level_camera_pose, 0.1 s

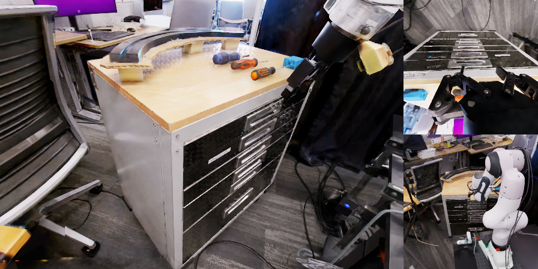R 246 198 472, -25 94 25, -74 -2 -67, 83. Camera 201, 4 59 81, 100 -6 0
R562550368475594525426498433083

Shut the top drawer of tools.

R565549368477594526426500433083
